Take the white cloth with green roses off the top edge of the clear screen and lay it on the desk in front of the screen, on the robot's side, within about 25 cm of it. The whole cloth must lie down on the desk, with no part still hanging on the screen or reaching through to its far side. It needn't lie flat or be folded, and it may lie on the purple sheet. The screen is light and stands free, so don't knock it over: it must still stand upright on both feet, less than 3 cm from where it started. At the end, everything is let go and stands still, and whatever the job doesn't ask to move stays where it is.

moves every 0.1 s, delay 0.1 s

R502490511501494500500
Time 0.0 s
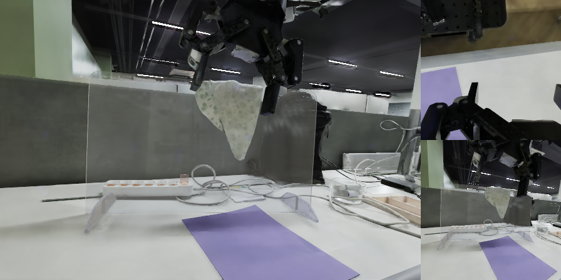C506 R506499309482595475406476476089e596396243

R504479523503489500500
R507466539504482500500
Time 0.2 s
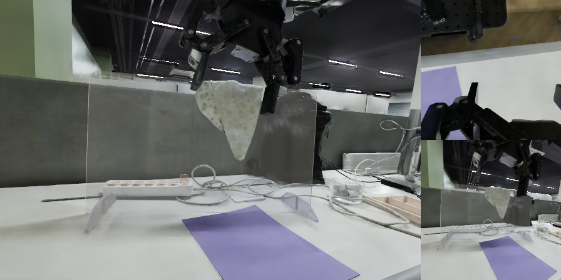C506 R506499310483595475407476473089e596396243

R509457550504478500500
R510454557504475500500
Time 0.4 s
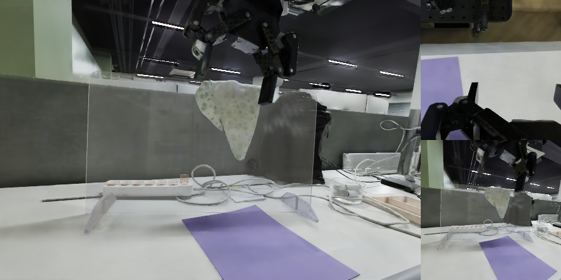C506 R507494315484596477409477464089e595396244

R510455561504474499500
R510458561503474499500
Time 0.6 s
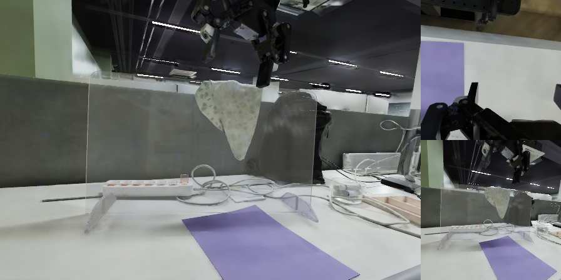C506 R509488323486597479415478453089e594395247

R510460561503474498500
R509466558503476498500
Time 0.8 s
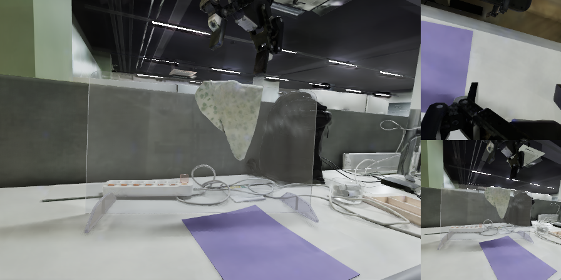C506 R510481331488597480421479442089e592393251

R509470555503478498500
R507476546502482498500
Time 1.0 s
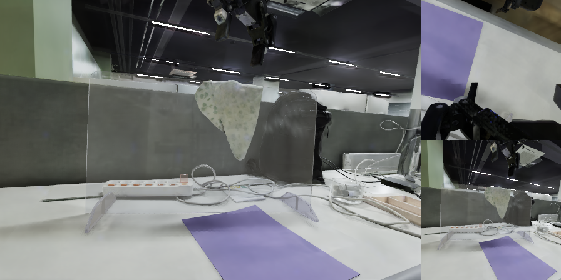C506 R511477339491598482429481433089e589392256

R508477544502482498500
R509478545502482498500
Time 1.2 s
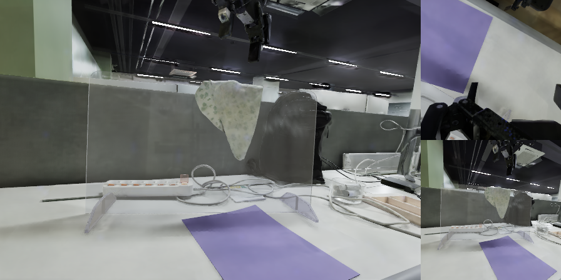C506 R512473346492598483435482426089e587391260

R509480541502484498500
R509480543502484498500
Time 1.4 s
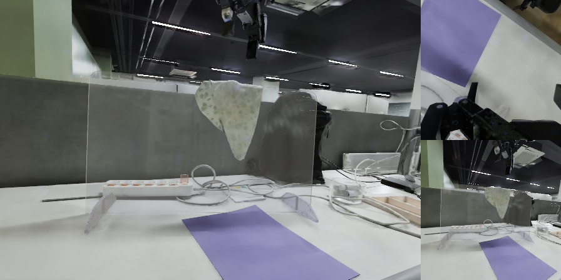C506 R513471351494599484441483421089e585391263

R509481546502483498500
R508483541502485498500
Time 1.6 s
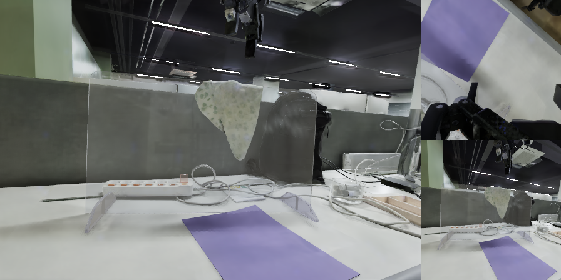C506 R514468357495599485448485416089e583390266

R509484544502484498500
R510484546502483498500
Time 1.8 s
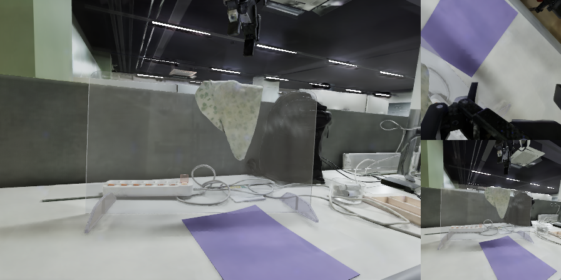C506 R515466363496599487454486412089e581390270

R509486540502485498500
R509486543502485499500
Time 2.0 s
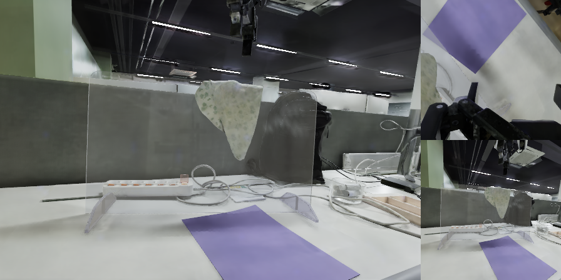C506 R516465368497599488461488409089e579390273

R510486545503484499500
R509488539502486498500
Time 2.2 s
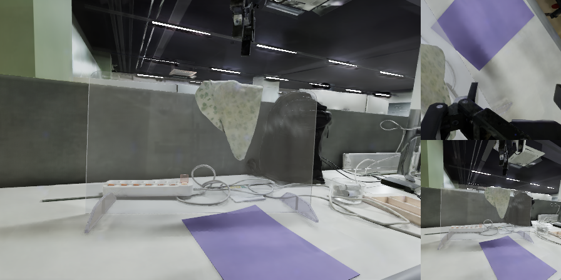C506 R516463374497599490467489406089e577391276

R510489542502485498500
R509489546502484498500
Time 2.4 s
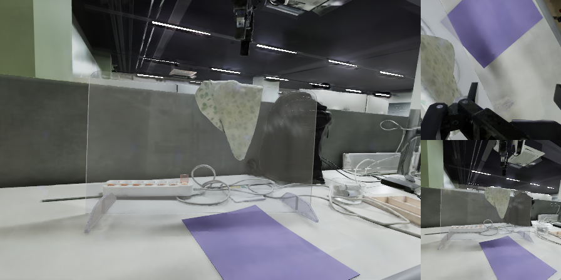C506 R518462379498600491474491404089e576391279

R508491540502486498500
R509492543502485498500
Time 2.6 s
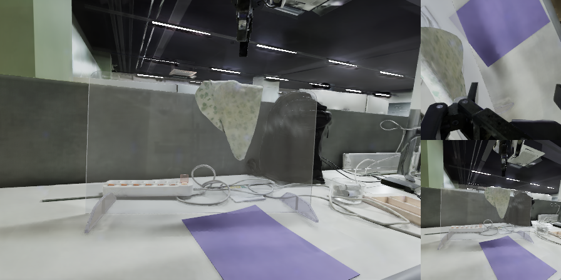C506 R518461385498600493481493402089e574392282

R510492546503484498500
R509493539502487498500
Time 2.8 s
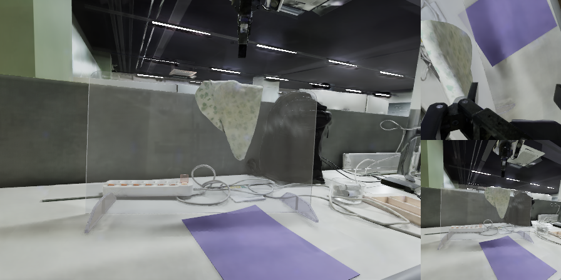C506 R519460390499600494488494401089e572392286

R509494539502487498500
R508495537502487498500
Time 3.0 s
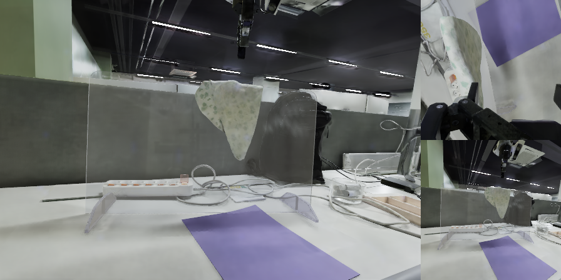C506 R520460397499600496496496400089e570393290

R508495535502488498500
R507496531502490498500
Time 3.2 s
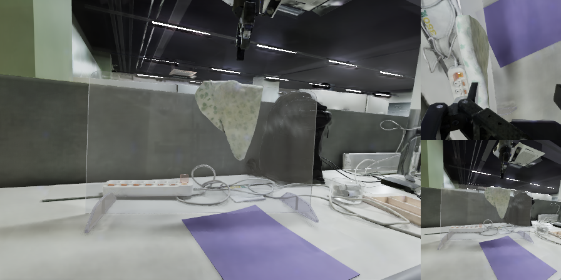C506 R521460400499600497500497400089e569394292

R507496527501491499500
R506496523501492499500
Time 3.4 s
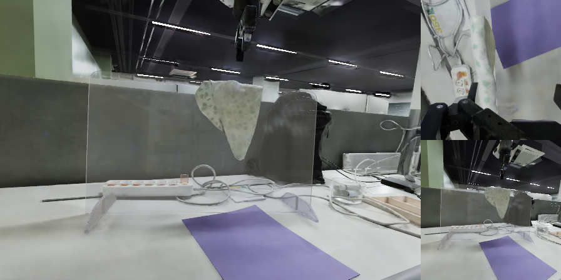C506 R521460404499600498505498400089e568395294

R506496520501493499500
R505496517501494499500
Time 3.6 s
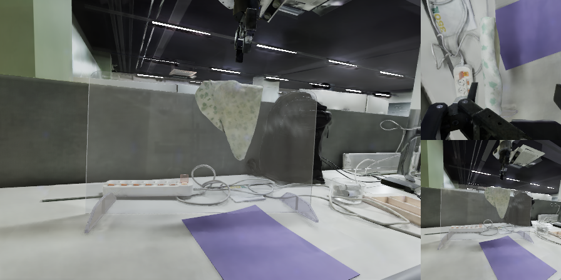C506 R522460407500600499509499400089e567396297

R504496516501495499500
R504496515501495499500
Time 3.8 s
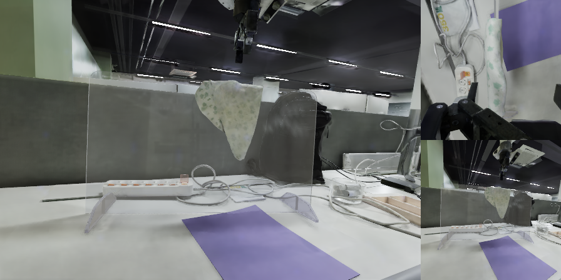C506 R522460409500600500511500401089e567396297

R505496516501495499500
R505496513500496499500
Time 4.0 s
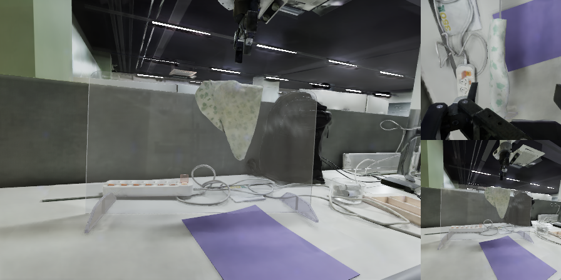C506 R522460410500600500513500401089e566397298

R504497511
R504497508
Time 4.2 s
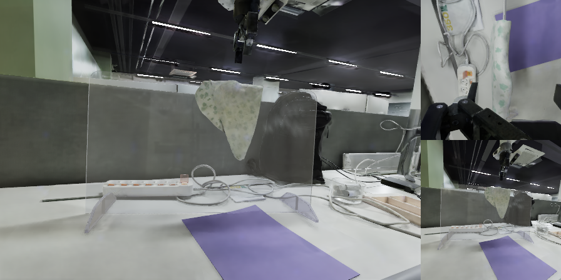C506 R523460411500600500514501401089e566397299

R503497505
R503496504
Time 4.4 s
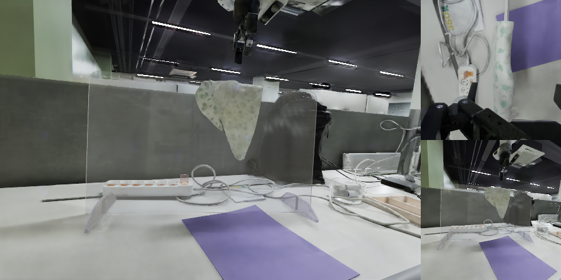C506 R523460412500600501514501401089e566397300

R504496504
R503496504
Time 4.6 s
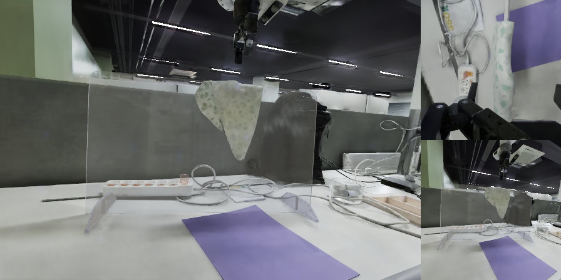C506 R523459412500600500515500401089e565398300

R502498503
hold
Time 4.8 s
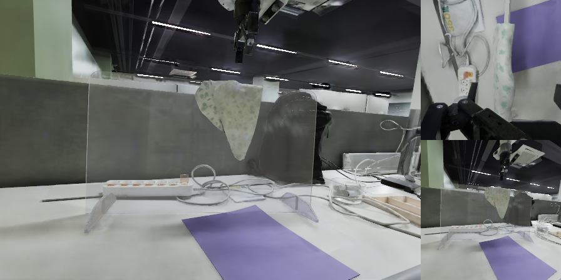C506 R523459413501600500515500401089e565398301

hold
hold
